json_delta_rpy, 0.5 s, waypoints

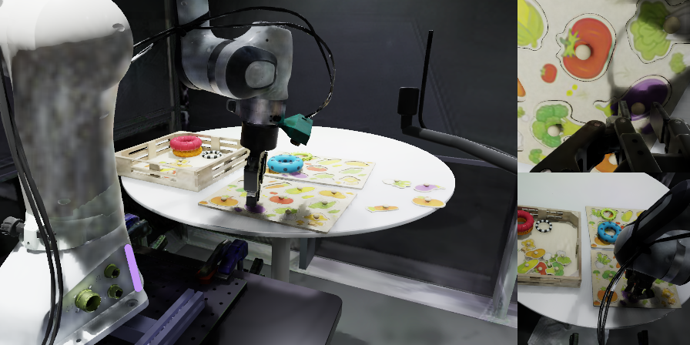R 393 -70 27, -3 9 -100, -97 -24 1, 27. Camera -346 -408 371, 86 38 -33, 40 -92 0

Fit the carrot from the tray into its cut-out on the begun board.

{"arm": {"position": {"x": 26.4, "y": 61.6, "z": 57.2}, "rotation": {"roll": -1.4, "pitch": -0.2, "yaw": -9.5}}}
